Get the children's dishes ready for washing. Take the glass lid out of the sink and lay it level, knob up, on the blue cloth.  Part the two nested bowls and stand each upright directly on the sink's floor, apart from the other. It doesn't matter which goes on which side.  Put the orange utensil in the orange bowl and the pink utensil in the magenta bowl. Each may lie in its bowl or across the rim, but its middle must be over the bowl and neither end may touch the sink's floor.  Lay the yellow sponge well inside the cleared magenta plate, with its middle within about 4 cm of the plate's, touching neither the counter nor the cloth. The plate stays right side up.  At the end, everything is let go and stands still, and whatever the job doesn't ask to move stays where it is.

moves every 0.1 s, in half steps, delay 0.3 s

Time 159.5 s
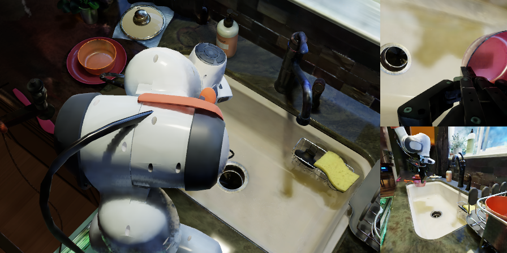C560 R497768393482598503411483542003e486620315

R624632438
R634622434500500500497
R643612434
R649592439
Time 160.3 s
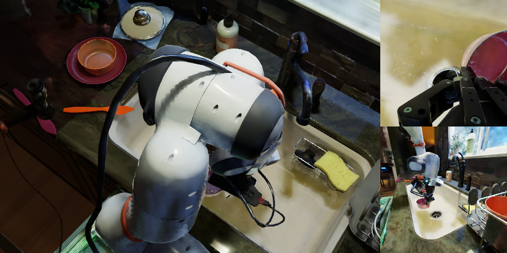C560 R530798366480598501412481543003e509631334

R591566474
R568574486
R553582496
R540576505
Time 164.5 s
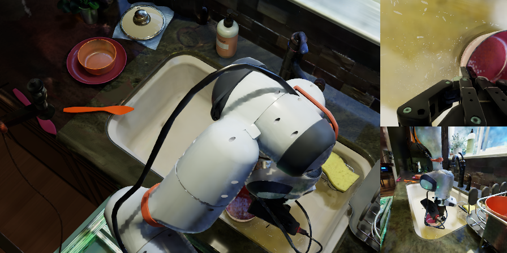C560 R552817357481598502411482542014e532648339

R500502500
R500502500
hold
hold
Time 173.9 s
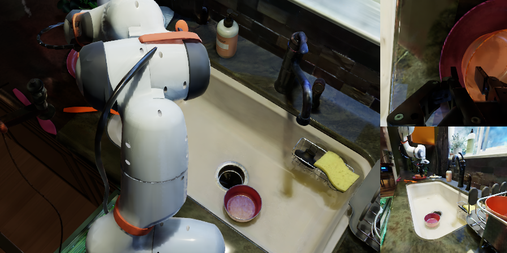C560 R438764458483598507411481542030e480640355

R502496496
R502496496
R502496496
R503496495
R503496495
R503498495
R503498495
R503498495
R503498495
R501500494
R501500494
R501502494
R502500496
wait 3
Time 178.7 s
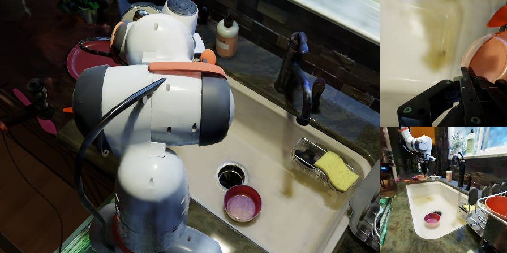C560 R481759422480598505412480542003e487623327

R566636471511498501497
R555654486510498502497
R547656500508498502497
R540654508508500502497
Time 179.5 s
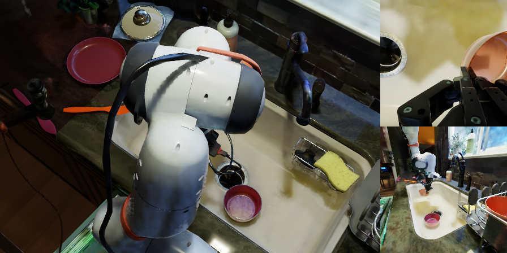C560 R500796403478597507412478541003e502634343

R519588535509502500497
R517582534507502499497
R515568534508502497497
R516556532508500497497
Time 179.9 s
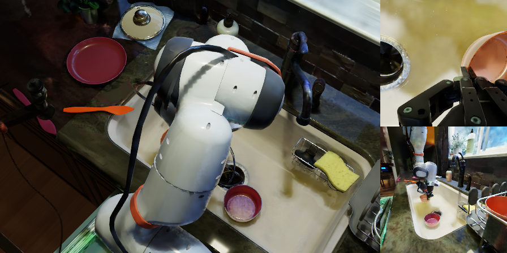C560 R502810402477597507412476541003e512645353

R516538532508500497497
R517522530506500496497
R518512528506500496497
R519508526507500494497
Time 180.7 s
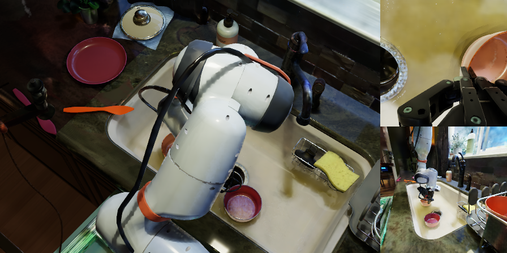C560 R502818404477597509412475541003e517654358

R506506507
hold
hold
hold
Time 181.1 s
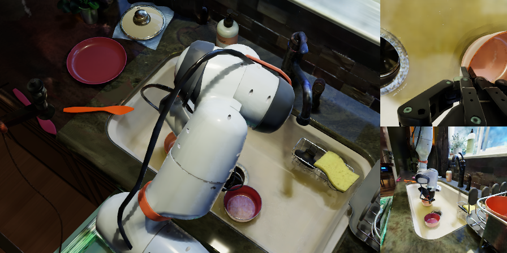C560 R504820407478597511412475541003e518656358

R499496497
R501496498
R501496498
R501496498
R501496498
R499496497
R499496497
R499496497
R499496497
R499496497
R499496497
R501496498
R501496498
R499496497
R499498497
R499498497
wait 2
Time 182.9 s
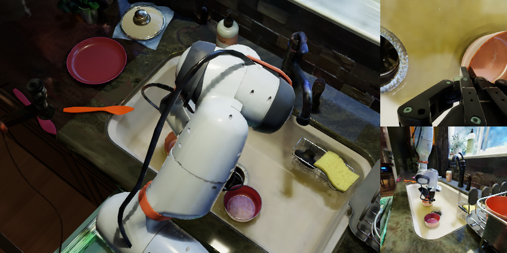C560 R504820407478597511412475541003e518656358

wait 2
R498500499500500500527
R498500499500500500527
R500500500500500500525
R500500500500500500516
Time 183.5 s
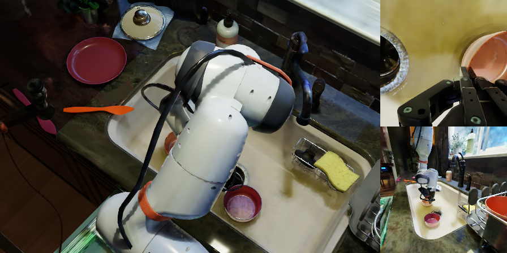C560 R504819407478597511412475541005e518656358

R500500500500500500506
hold
hold
hold
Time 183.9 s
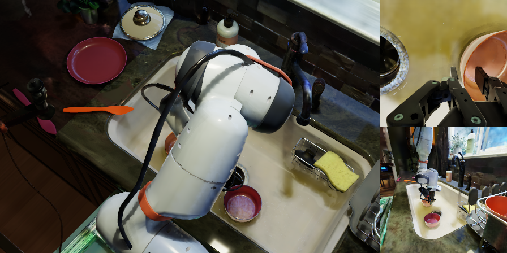C560 R504819407478597511412475541030e518655358

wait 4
R503484497501492498500
R508466497501482498500
R512428492503464495500
R516394490503450493500
R506362487502436490500
R492340488503428488500
R474330490504422486500
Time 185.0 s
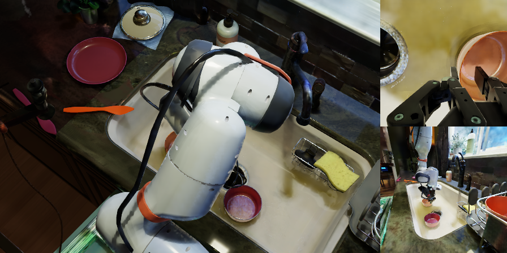C560 R504813407477597510408475530030e514649354

R461328493505422485500
R452334493505420485500
R447340495505420485500
R429354500505420485500
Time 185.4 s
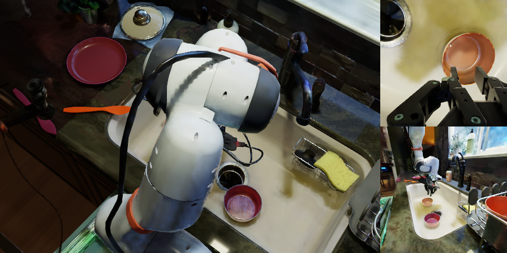C560 R501791408478598505402479495030e503634342

R415364507507420485500
R395384513506420487523
R381400518508420488523
R369422525508420488520
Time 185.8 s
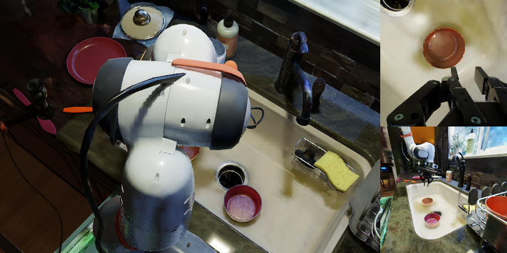C560 R490769409484599500411485457030e489623326

R361436533508420488511
R357450537507420490500
R354460543505420489500
R361468543504426491500
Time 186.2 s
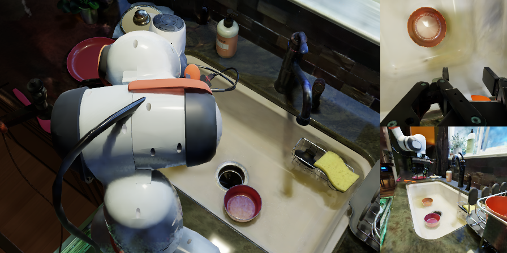C560 R470756410490600498433492426053e480620317

R366476546503430493500
R380484545502438496500
R390488546501444498500
R409492544500454500500
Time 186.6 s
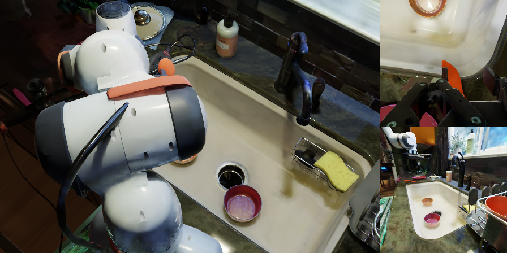C560 R450750412498600499464498407053e477620317

R421494543500460500500
R436496539500468500500
R448498535500474500500
R463498531499482502500
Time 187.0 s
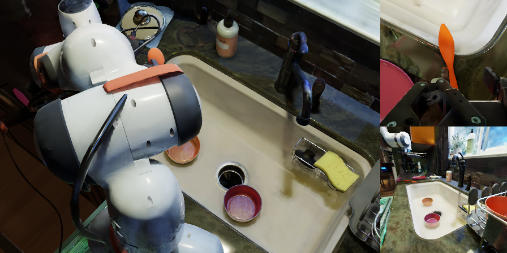C560 R436748414501600500487500401053e476621320

R474500528499488502500
R482500525498492504500
R485500524499494502500
R485500524499494502500
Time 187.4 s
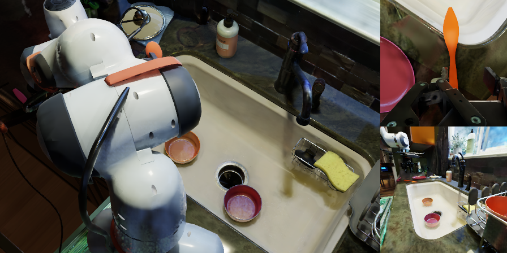C560 R432748416501600501495501400053e476622323

R485500524499494502500
R486500520
R491502515
R494502508
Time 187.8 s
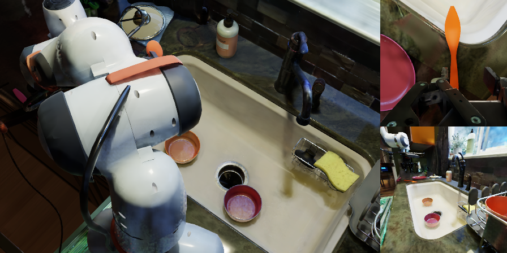C560 R431748417501600501497501400053e476622324

hold
hold
R503498497
R503498497
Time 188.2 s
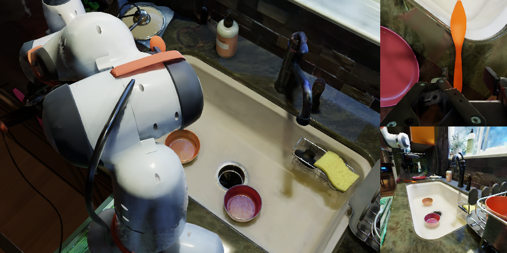C560 R429748419500600500498500400053e477623327

R505498498
R505498498
R505498498
R505498498
R505498498
R505498498
R503498497
R503498497
R502498496
R503498495
R503500495
R502500496
hold
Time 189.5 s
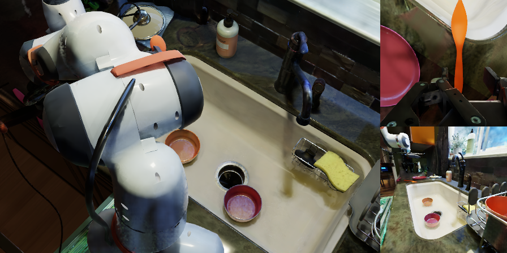C560 R429748419500600500498500400053e477623327

hold
hold
hold
R497518501
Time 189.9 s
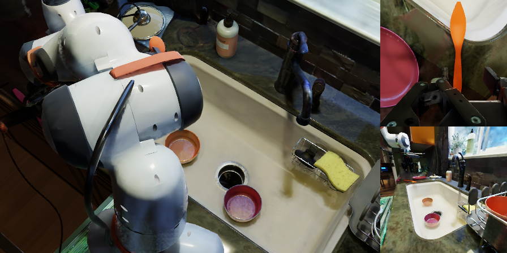C560 R430748419501600500498500400053e477623327

R497536501
R496566500
R491592505501498503500
R488602508
R483604508
R482592509
R482582511
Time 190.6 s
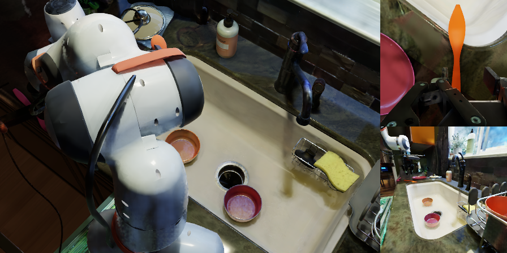C560 R431756417503600500500500400053e477625331

R482566511
R483554512
R483536514
R483524514
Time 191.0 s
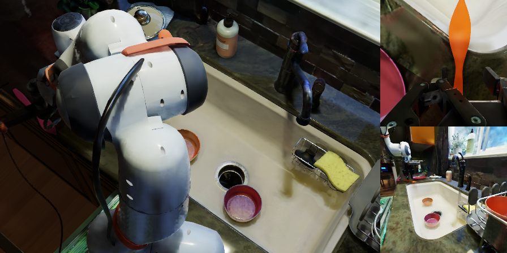C560 R432768417502600499501499400053e478628338

R483514514
R483510514
R483510514
R484510515
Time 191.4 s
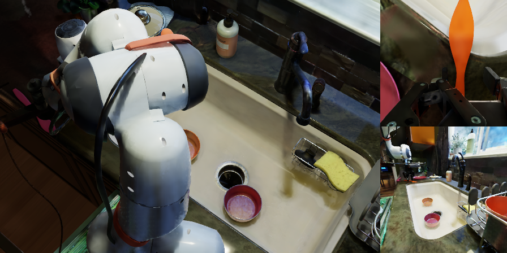C560 R431771417502600499501499400053e479630341

R485510513
R489508510
R492506507
R496502505
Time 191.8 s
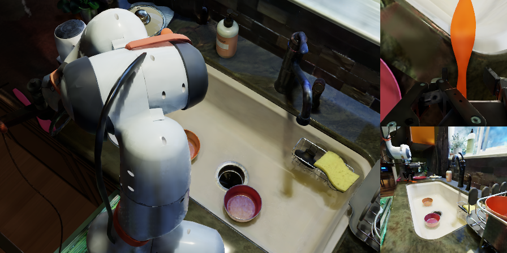C560 R430772418501600500500500400053e479630342

hold
hold
R503498499
R503498497
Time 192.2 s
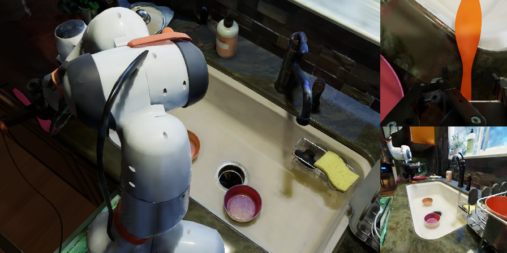C560 R429773419500600500499500400053e479631344

R502498496
R502498496
R502498496
R503498497
R503498497
R503498497
R503498497
R503498497
R503498497
R503498497
R503498497
R503498497
R503498497
R503498497500500500460
R503498497500500500460
R501498498500500500460
R500498500500500500460
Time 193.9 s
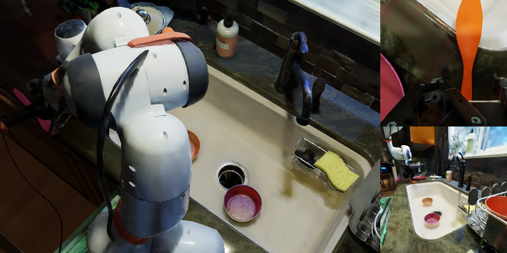C560 R429773419500600500499500400050e479631344

R500500500500500500470
R500500500500500500475
R500500500498500499475
R500500500500500500475
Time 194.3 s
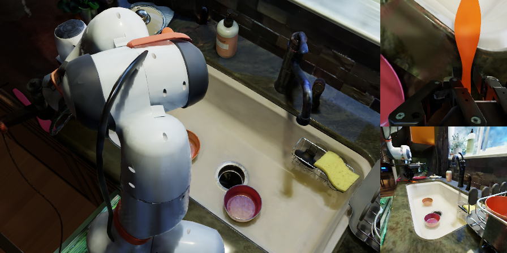C560 R429772418500600500499500400025e479631343

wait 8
R500478500
R500458500
R519420498
R539388492497502501490
R592402483498510504490
R637430476498518504490
R673466466501522503490
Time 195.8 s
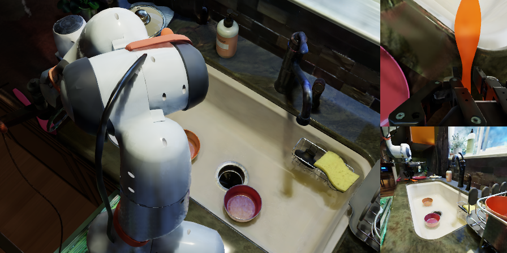C560 R431765419501600501498501400025e479628337

R685490463500524504490
R682516465500526504490
R674532473504526506490
R651570480504526506490
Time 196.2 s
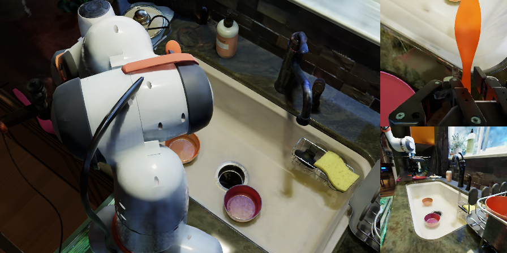C560 R454756417500600500487500401025e480622326

R631604484506526507490
R590638491505524509490
R561668497503522508490
R531674505500522509490
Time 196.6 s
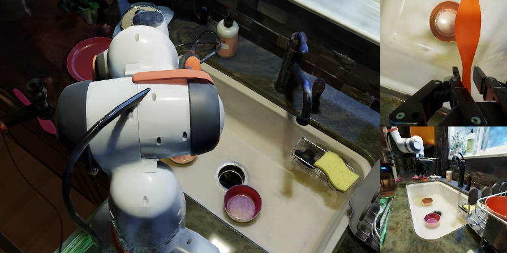C560 R481763412500600501472501404025e485622324

R513672510500522509490
R502654514501520507490
R499636522502518505490
R499618526501512503490
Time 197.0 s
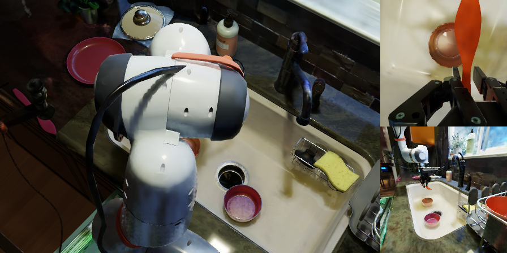C560 R491784409498600502462501408025e494629337

R499606526501506503490
R500598524
R499596522
R500582520
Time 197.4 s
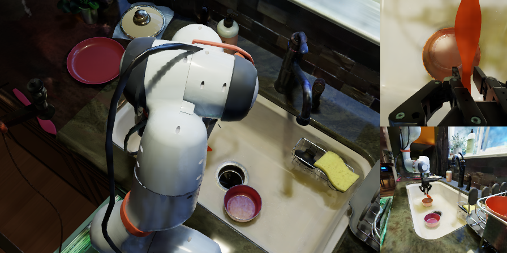C560 R491800409496600502456500410025e498638351

R499572517
R497552516
R497536516
R498526514
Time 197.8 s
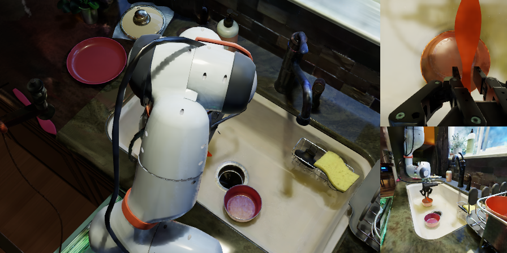C560 R491810410495600502455500411025e499645358

R499520513
R499518511
R499518511
R498518508
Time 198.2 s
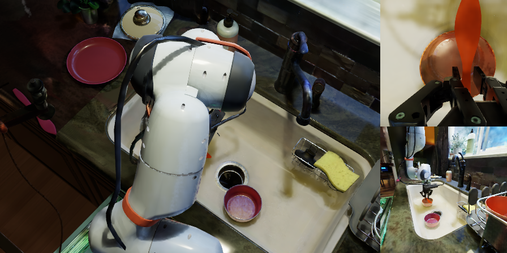C560 R491812411495600502455500411025e499648360

R497514505
R498510504
hold
hold
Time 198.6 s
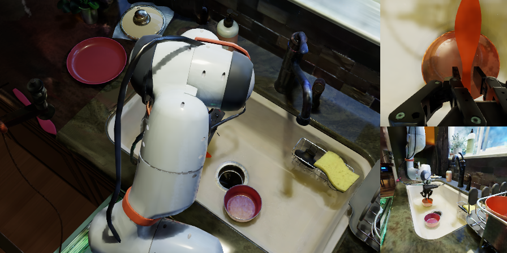C560 R491814412495600503455500411025e499650361

R503496499
R501496498
R501496498
R499496497
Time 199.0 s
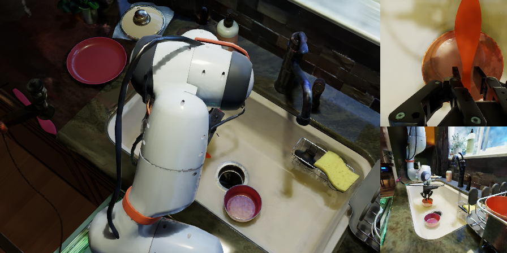C560 R491815412495600503455500411025e499651362

R499496497
R499496497
R499496497
R499496497
R499496497
R499496497
R499496497
R499496497
R499496497
R499496497
R499496497
R499496497
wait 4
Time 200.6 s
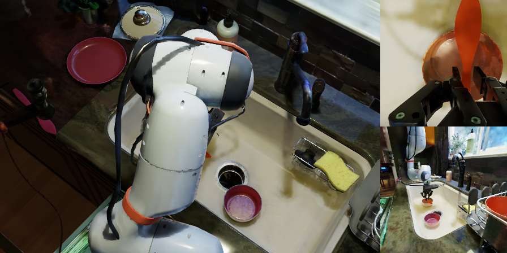C560 R491815412495600503455501411025e499650362

hold
R500502500500500500525
R500502500500500500525
R500502500500500500525
R500502500500500500517
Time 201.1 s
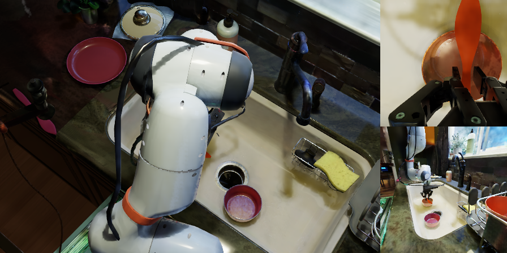C560 R491814412495600503455501411025e499650362

R500502500500500500508
hold
hold
hold
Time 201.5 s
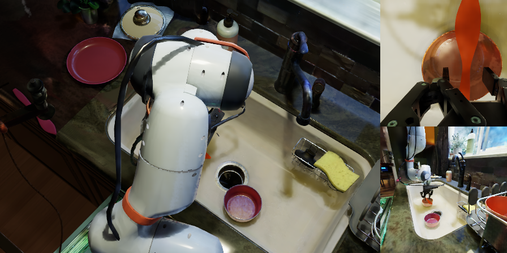C560 R491814412495600503455501411050e499650362

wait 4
R500482500500502500500
R500462500
R496418500499506497500
R490378498497508497500
R476342495495510496500
R465318490495512497500
R451310486493514497500
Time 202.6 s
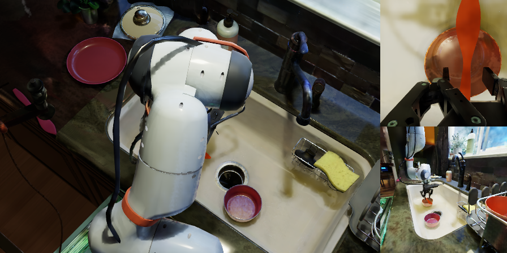C560 R490809413496600504454501411050e497645357

R443312480494514495500
R425326476494514495500
R408340475495514496500
R383366472499514502500
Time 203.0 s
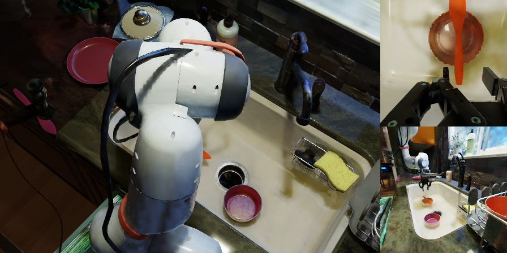C560 R483784415498600502449501414050e492631341

R363388472505514509500
R345416468510512516500
R339438467514512522500
R334458467517512525500
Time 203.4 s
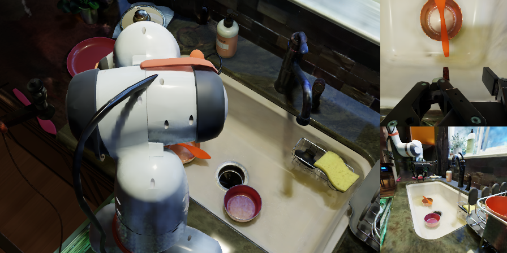C560 R466763414498600503443501418050e482622325

R334470473520512527500
R333478475523512526500
R334482478523514526500
R344484480521514525500
